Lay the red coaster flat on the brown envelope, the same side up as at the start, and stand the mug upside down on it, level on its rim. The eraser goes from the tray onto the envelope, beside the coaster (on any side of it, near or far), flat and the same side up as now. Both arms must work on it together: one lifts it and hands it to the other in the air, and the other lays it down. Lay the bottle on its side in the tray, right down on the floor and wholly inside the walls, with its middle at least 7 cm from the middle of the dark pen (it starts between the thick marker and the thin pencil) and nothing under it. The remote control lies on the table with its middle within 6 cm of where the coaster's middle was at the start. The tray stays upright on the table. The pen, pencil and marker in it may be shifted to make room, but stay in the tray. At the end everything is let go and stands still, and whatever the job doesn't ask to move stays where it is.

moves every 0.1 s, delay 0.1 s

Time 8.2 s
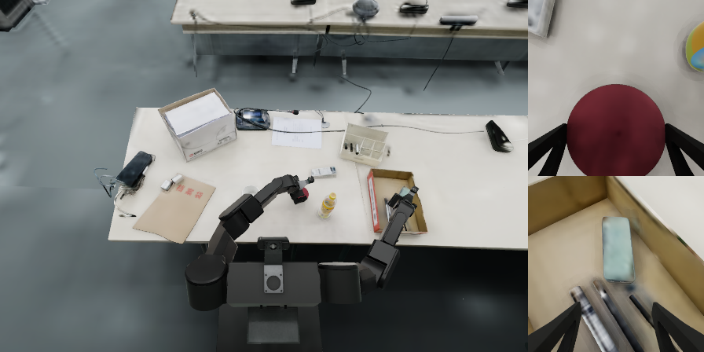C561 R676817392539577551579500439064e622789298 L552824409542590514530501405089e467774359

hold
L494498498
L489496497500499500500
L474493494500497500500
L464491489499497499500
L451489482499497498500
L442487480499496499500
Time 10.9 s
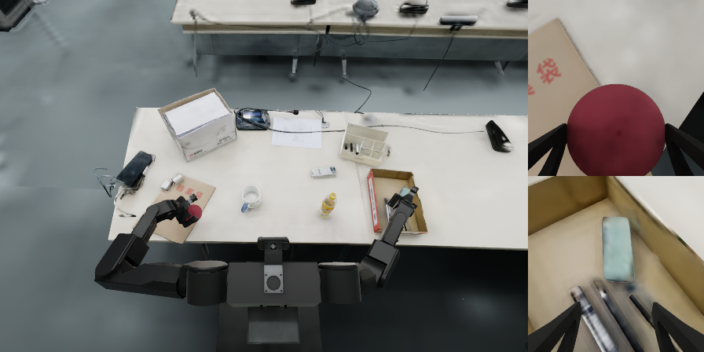C561 R676817392539577551579500439064e622789299 L417813377538589527557501418089e374742299

L441537484496493503500
L450541487497493503500
L471544489497495502500
L487546491496496501500
L503539492496499499500e508529503
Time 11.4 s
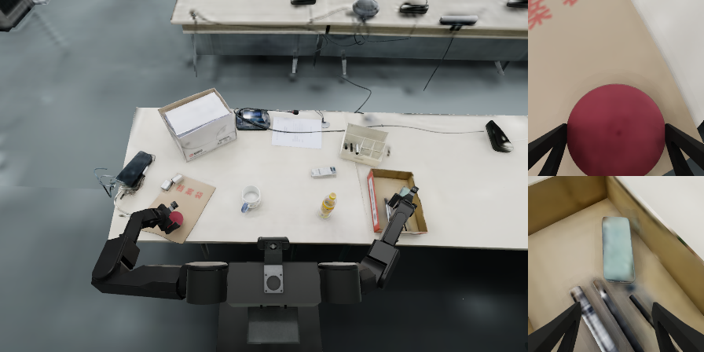C561 R676817392539577551579500439064e622789299 L395826374532590529563503422089e373741297

L502531491496499499500e506523501
L497519493498498500500
L494511494
L497510494
L497510493
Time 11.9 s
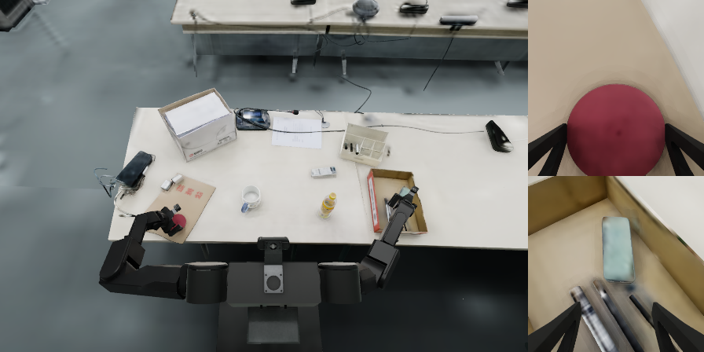C561 R676817392539577551579500439064e622789299 L396833374533590528563501422089e375747298

L497510493
L498510493
L499508495
L501505498
L500503499
L501503498
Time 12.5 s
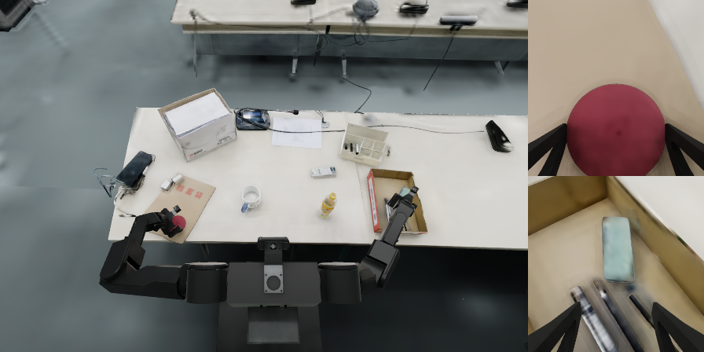C561 R676817392539577551579500439064e622789299 L395834373533591527563500423089e375748298

L500503498
L501502499
L501502499
L501502499
R502503502 L501502499500500500514
R504506503500499500500 L501502499499500500511
R510515508500497500500 L501502498499500500509
R515522510500496501500 L502501498
R517530512498498502500 L502494498
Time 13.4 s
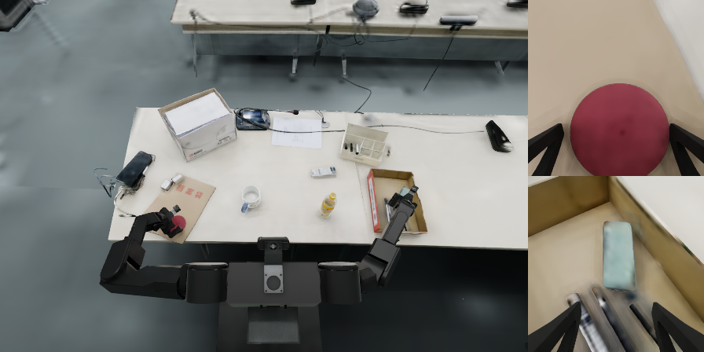C561 R678820395538575553581500442064e623788301 L395834373532591528564501423098e375748298

R517533513498499502500 L502487498
R508524508498500502500 L502487499
R507521503497501502500 L500474500
R507519507 L498461501
R506517506 L496463502
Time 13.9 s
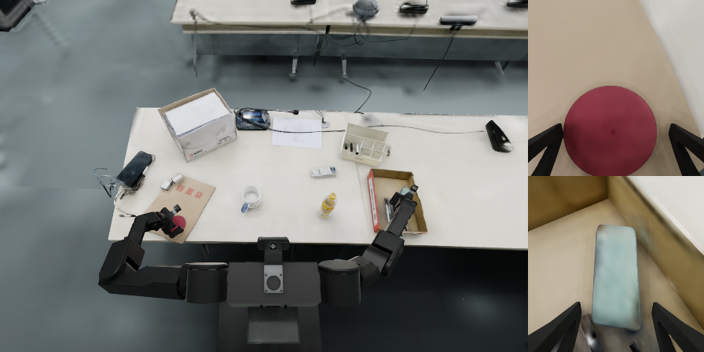C561 R684830401537576554583501443064e625782309 L396831372533591525565497424099e375746297

R503511504 L498471504503501501500
R504510500 L501476503
R503507500 L502481502
R501503500 L497485502
R501500499499500500467 L498490502
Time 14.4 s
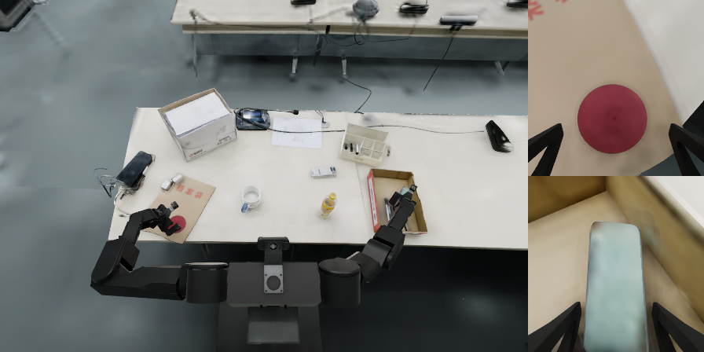C561 R685835403536577553582501443064e626779314 L396823372533591526564499423099e373740296

R501500499500500500467 L500491502
R501499500500500499479 L500491502
R501500500500500500490 L500491502
R500500500500500500491 L499492502
R500500500500501500491 L498495501
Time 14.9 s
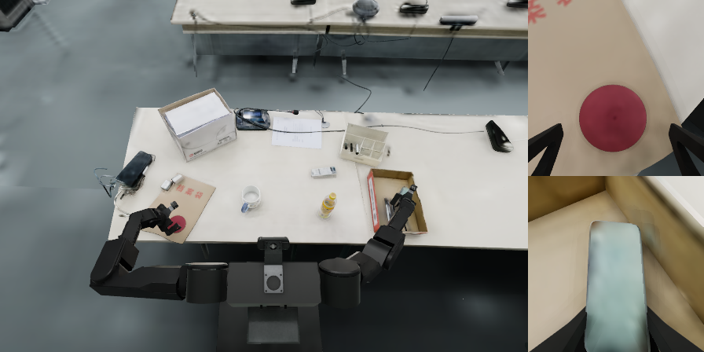C561 R685835403536577553582501443041e626779314 L396821372532591526564499423099e373739295

R500494500 L500497501
R499488501
R499476502
R501467502
R502467503503499498490
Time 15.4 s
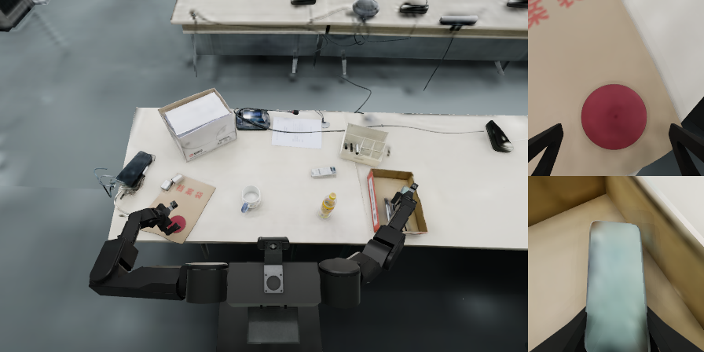C561 R685829403535579551582500443041e627779313 L395821372532591526564500423099e372739295

R503469503503499498490
R502475501
R501480500
R501484500
R501486500
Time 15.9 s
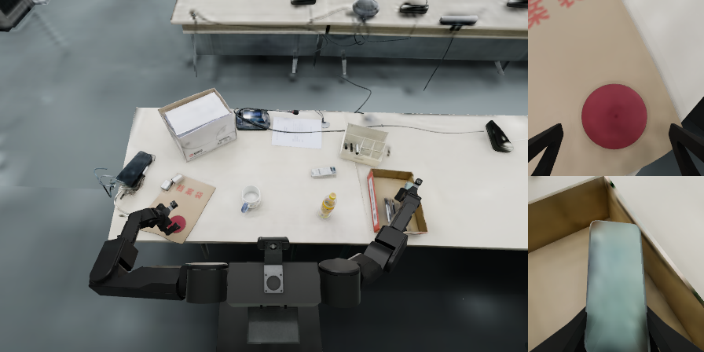C561 R685820404536578552583500444041e627779312 L395821372532591526564500423099e372739295

R501487500
R502487500
R502488500
R502488499
R501490500
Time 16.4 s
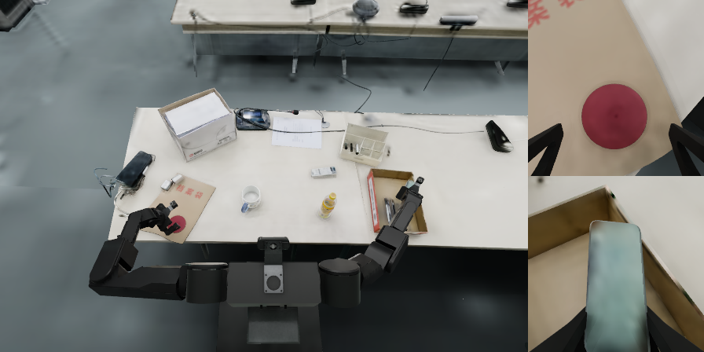C561 R685817404535578552583500444041e628779311 L395821372532591526564500423099e372739295

R501492500
R501496499
R501496499
R501496499
R501496499
R501497499
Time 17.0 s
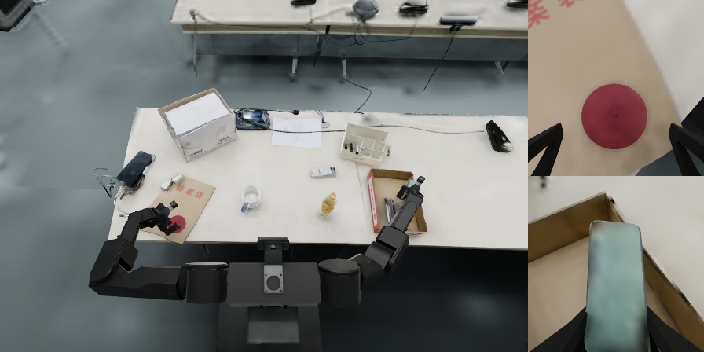C561 R685815404536577553583500444041e628779311 L395821372532591526564500423099e372739295

hold
hold
hold
hold
R495497500500498500490 L505498501501501499471
R489495501501496499490 L509494502501502499471
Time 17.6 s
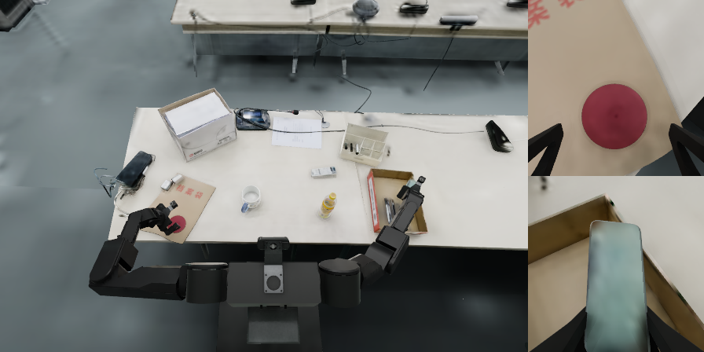C561 R685814403535577553583501444041e628779309 L396820372532591527564500423088e372738295

R476488502502491498490 L523486504502505499482
R463484504503487498490 L533481505504508499500
R447476506505481497490 L545472509506511497500
R434473508506477497490 L548468511507511497500
R428472508506475497490 L551466513508511497500
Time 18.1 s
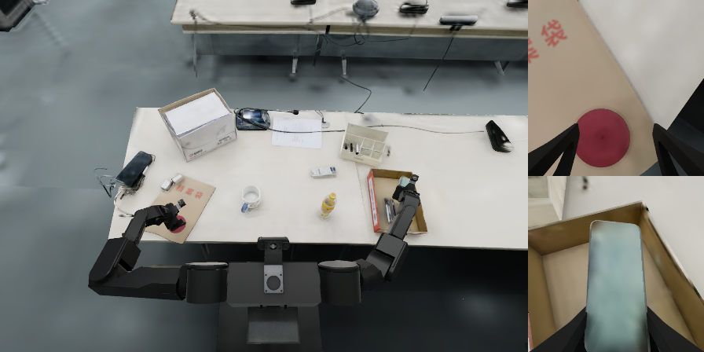C561 R671806403526574562592499462041e628782303 L408813373537589527556502417068e372738295

R428471508506475497490 L554468510507512497500
R431470507506476497490 L555469511507512496500
R429471506505476497490 L558469511508512495500
R427474506505476497490 L556469511508512496500
R426474505505475497490 L556469510507513496500
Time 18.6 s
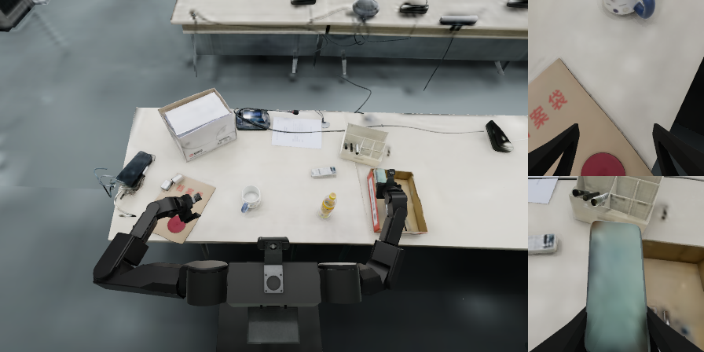C561 R637789405499567574600494506041e626785298 L432797378545585529540510409068e374742301

R427475505505475497490 L556469510507512496500
R429473505505475498490 L556471508506512496500
R430471505505476498490 L555472506506513496500
R431470506507476497490 L555471508507513497500e519522535
R430476503506475497490 L555471508506512497500e521521538
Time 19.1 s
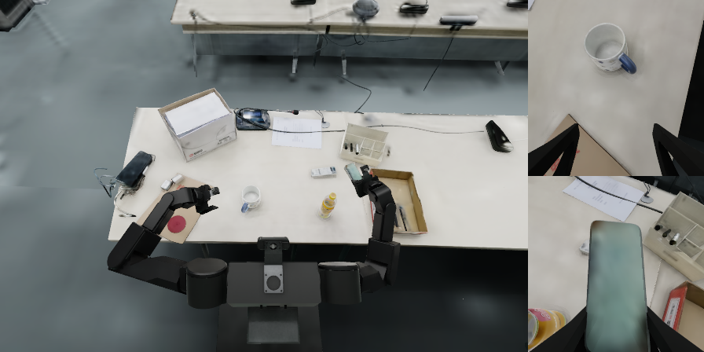C561 R607778405473563573590489543041e627783302 L453784382552580529525517405068e379749311

R430481501505475498490e503488524 L557470508506513495500
R428485499505475498490e501488525 L554469508507512496500
R432489495505475495490 L552471507506512497500
R434490494506475497490 L554473506506512497500
R432493494506475498490 L553474507506511498500
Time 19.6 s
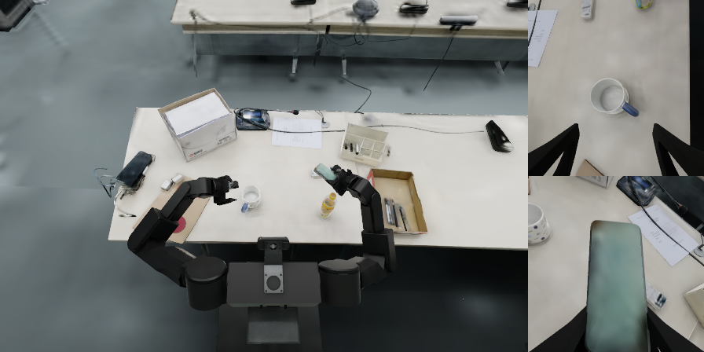C561 R575771403448561560563479575041e626779313 L476770386561575526509526404068e389755329

R426500492505475499490e483499533 L550479507505510498500
R425503490504474499490e480499535 L548481508504510498500
R432507487504475497490 L542490510503508499500
R434507489504477499490 L538496511503506499500
R446510492502482499490 L526504509e518498517
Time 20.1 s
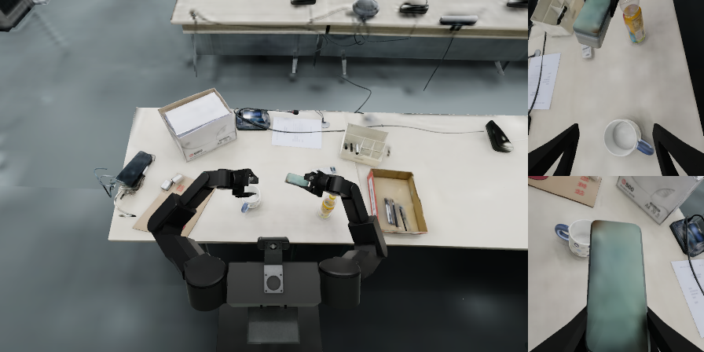C561 R543772397430560539525469592041e620778326 L498760388567571522495534406068e402756345

R456510496501486500490 L517507506e511497511
R470507499501491500490 L507506506
R478505500500494500490 L503503505
R487502502 L503502504
R492499504 L504502503
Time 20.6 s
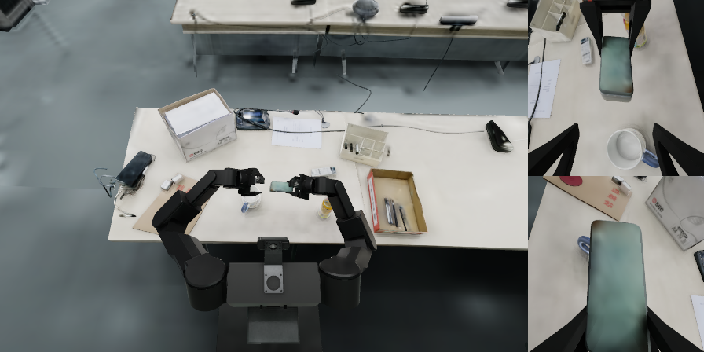C561 R529776393425560526507467594041e612781333 L502762390568570521493534406068e406756348

R494499505 L504502503
R494499504 L504502503
R493499504 L503500502
R493499504 L502499501
R495499503
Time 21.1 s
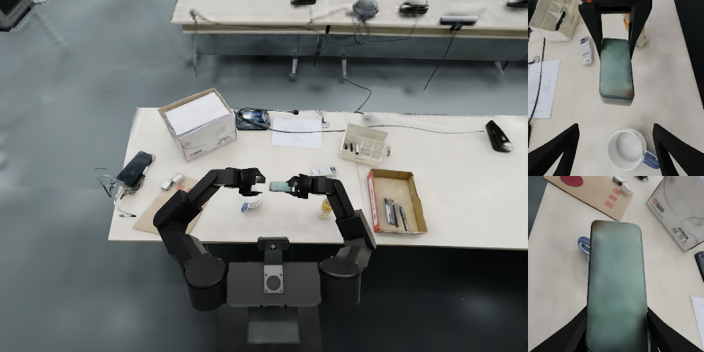C561 R528776393424560526506467594041e611780334 L503762390568571521493534406068e407756349

R498500501
hold
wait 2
L505503502
L509507503
L521515504499499499500
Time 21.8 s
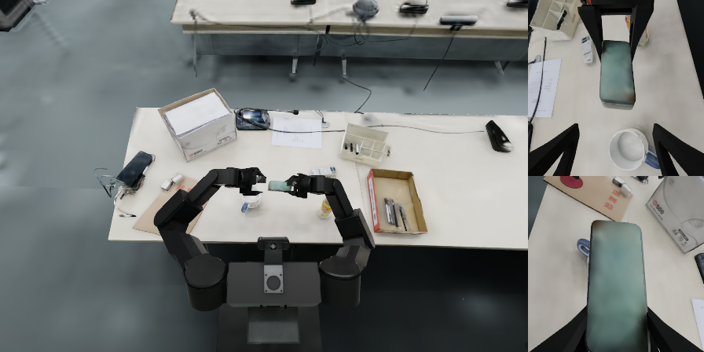C561 R527776394424560526506467594041e610781334 L504763391567571522493535407068e408756350

L528523505
L530530502497500499500
L526535501496500500500
L516528501496500500500
L510520500496500500500
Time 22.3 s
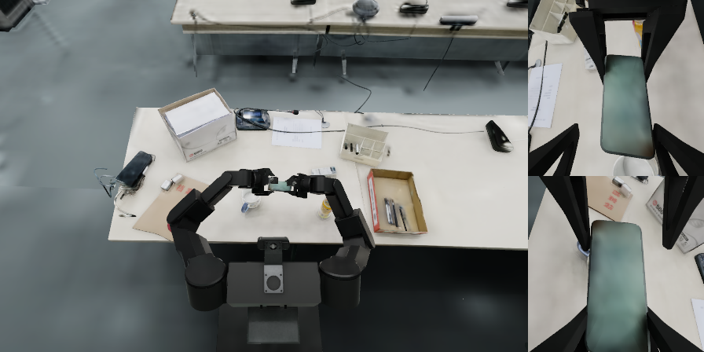C561 R527776394424560526506467594041e610781334 L516771395567570524495537407068e417762354

L503513499
L501511497
L500509495498500500461
L500509495498500500461
L500507496498500499474
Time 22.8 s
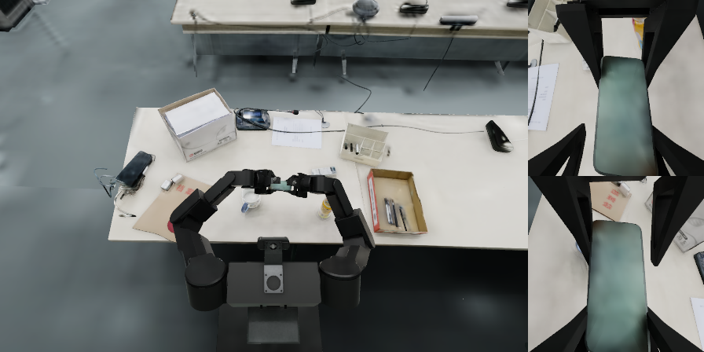C561 R528776395425560527507467594041e610780335 L518773395567570523495535407049e420763354

R498500496 L499504497499500499489
R498500496 L499505498499500500490
R498499496 L498505498499500500490
R498499497 L499504498
R498498497 L499503498
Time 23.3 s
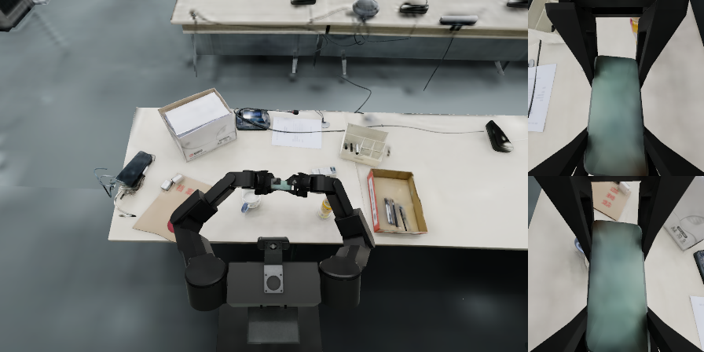C561 R528776395425561527507467594040e610780335 L519774395568570522495535406040e420764354

R498497498 L499503498
R498497498 L499502499
R498498498
R498498498
R498498498
R498497499
R499497499
R499498499501500501540
R499498498500500501540
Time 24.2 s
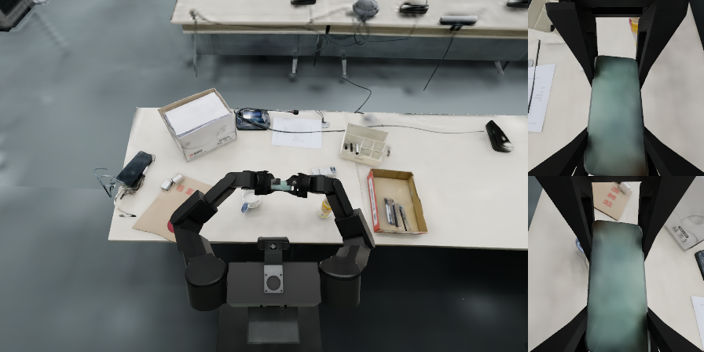C561 R527776394424560526506467594045e610780335 L518775395568570522495534406040e420765354

R501500501500501499531
R504505505499502498511 L500498501
R504505505 L500498501
R504504504 L500498501
R504504504 L500498501
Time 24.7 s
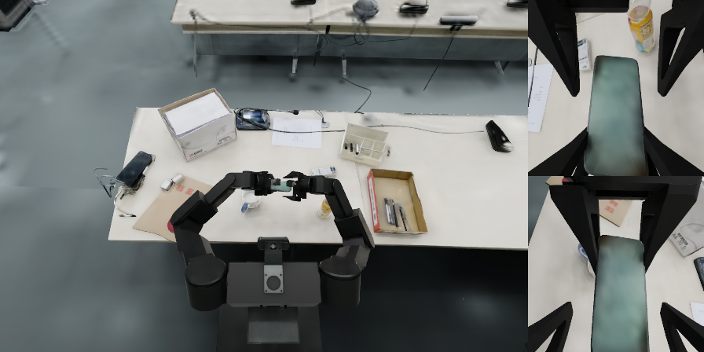C561 R526775393423559525505466594080e610781335 L518775394568570522495534406040e420765353

R503503503 L500498501
R506499500 L495498500
R509494498 L490497500
R520487493 L475496500500498499490
R530481490501501500500 L462496500499497499490
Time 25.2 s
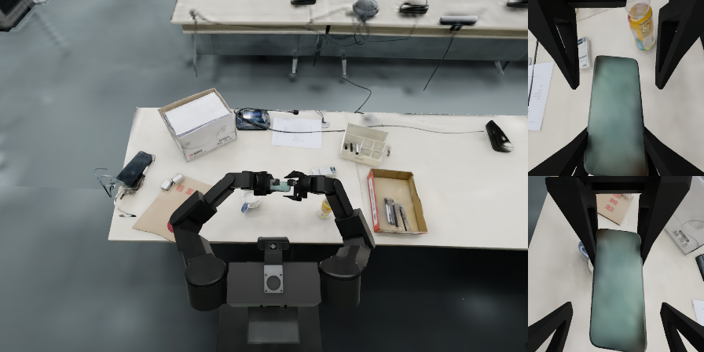C561 R529775393423559524506469595080e613781331 L515776395567571522495533406040e416765350

R535490479503506503513 L448501500500490497490
R533503468503510506513 L444511499499485495490
R530528451500512509508 L440524495497480495490
R529534446500514511500 L440526496497476494490
R531531448501515512500 L440525495498475493490
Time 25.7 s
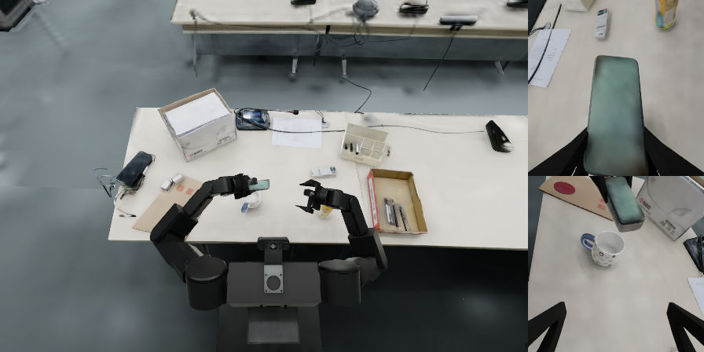C561 R544778381422550538525469592092e620786310 L491781397564567537521530407040e401767335

R530529452501516512500 L441526494498476493490
R531527461501516513500 L440526495497476493490
R533529466501516513500e465513416 L440525496497475494490e483508446
R542530477500518513500e464507432 L439526496497475495490e488507449
R546533481499517513500 L442525496498475493490
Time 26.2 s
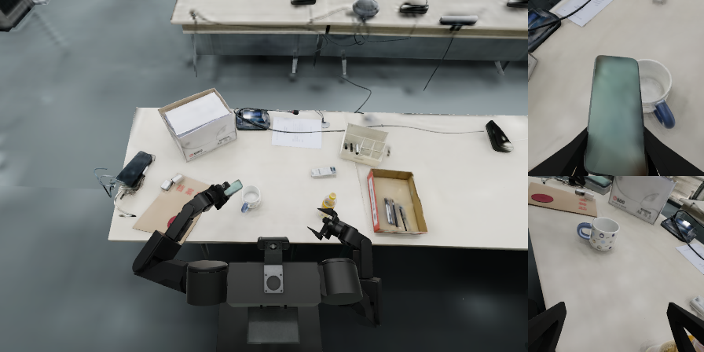C561 R561794362427533560554476580092e610797266 L461795397550562560564521426040e389772308

R552537492498518514500 L439526497497475494490
R555538497497519514500 L436528498497474494490
R553537503497518512500 L435530499496474494490
R548535505498516512500 L437532498495474493490
R536531511498513511500 L442531499496476493490
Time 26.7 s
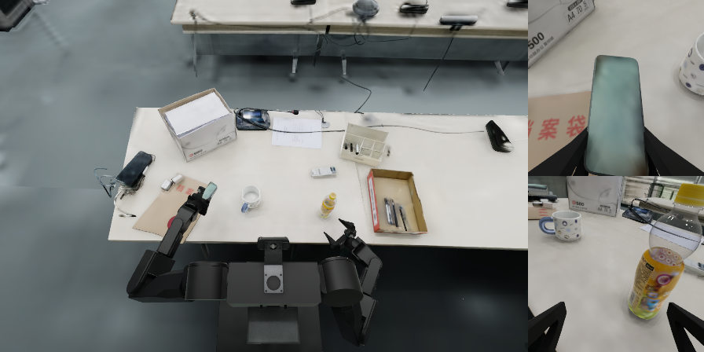C561 R587811360442518580580492560092e596800253 L429808397524560576593509464040e387775290

R527527516499511509500 L447532499497477494490
R511516522501507506500 L461538498497482494490
R502511523500505505500 L471542497497487495490
R495506519500502503500 L484541497498493497490
R491503514 L492538497498496498490e513515498
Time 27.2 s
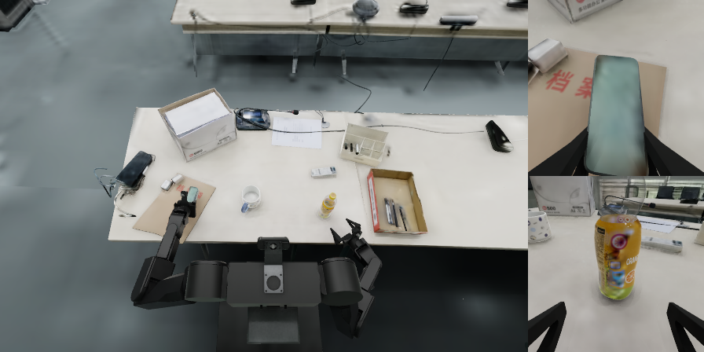C561 R594819367451514586587500550092e594803257 L412822398509560579599501488040e390779285

R494501507 L498529496
R496500504 L501521497
R497500502 L499509498
R497500502 L499504498
R497500502 L502502499
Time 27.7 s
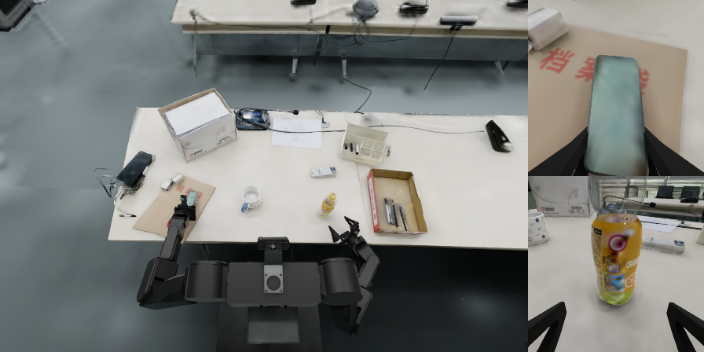C561 R593820369451514586587500550092e593804260 L410831397507562579600500491040e393783285

R497500502 L502502499
R498500501 L502502499
R499500501 L502502499
L502502499
L502502499
L501502499
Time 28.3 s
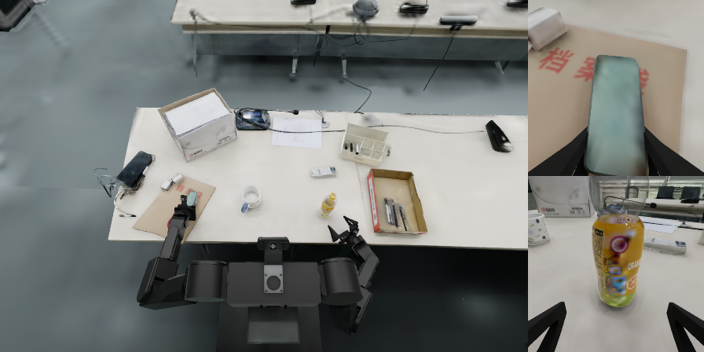C561 R592820370450514586587501550092e593804260 L411831397507561579600500491040e393783285

hold
hold
hold
R498501505 L500501499500500500526
R495502510 L500501499500500500526
R489502522 L500501499500500500519
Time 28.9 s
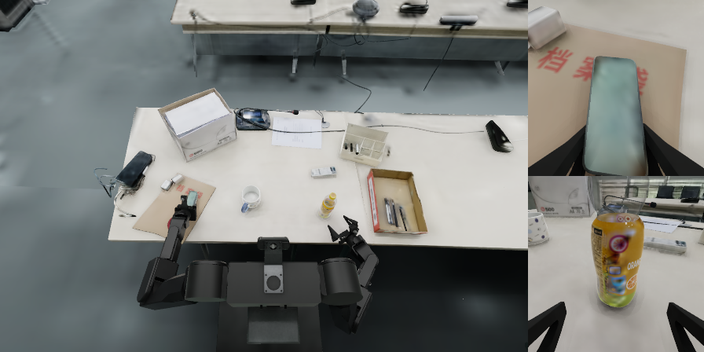C561 R591820371451514586587501550092e592805261 L411831397507561579600500491054e393783285

R485503530
R487502524
R486503523 L500496497
R486506525 L500492495
R485504522 L499479488
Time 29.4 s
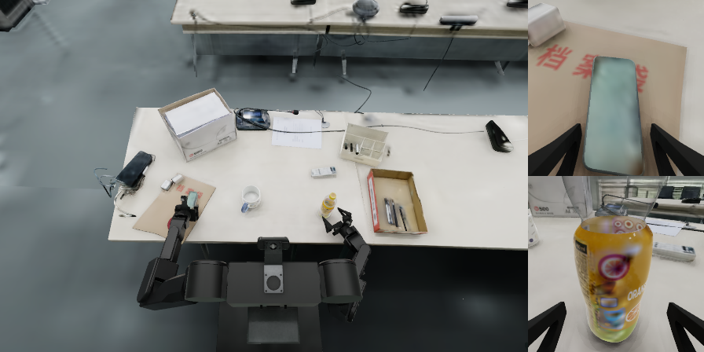C561 R585823384451515586587500550092e590808271 L411833395507563578600500491064e393782283

R490500517 L498464486
R498502505 L496453487503501501500
R500503500 L497450490503502501500
L500457494503502501500
R500500500500500500460 L500460497503501501500
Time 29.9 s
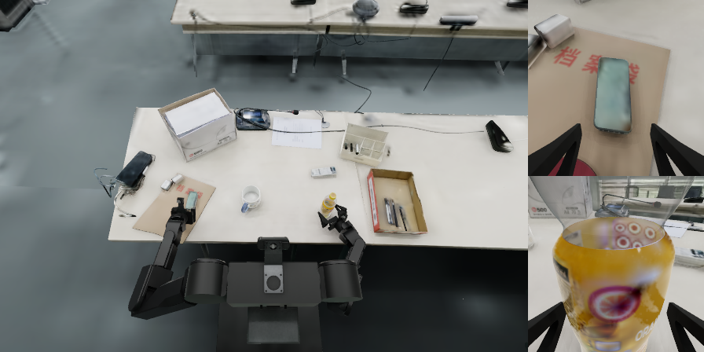C561 R582823388450514586587501550092e588809276 L410820388508563577600499491064e389777277

R500500500500500500460 L501461497
R500500499500500500470 L500466499503501501500
R500500499500500500484 L500473501503501501500
R500500500500500500484 L500485501
R500500500500500500484 L500489501
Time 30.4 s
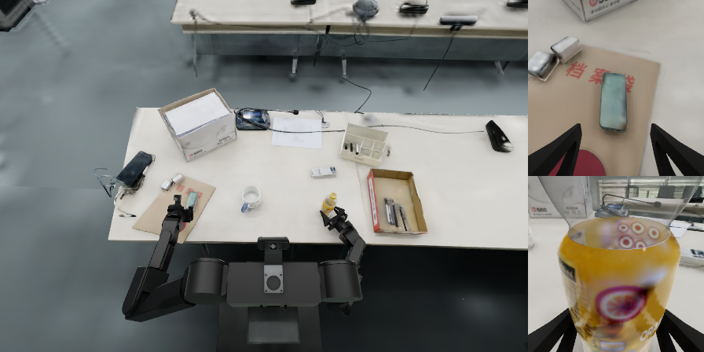C561 R582823388450514586587501550065e588809276 L411809387507562578600500491064e387773275

L499491501
L499491501
R500494499 L499491501
R500489499 L499491501
R500477499 L499493501
R501466500 L500497501
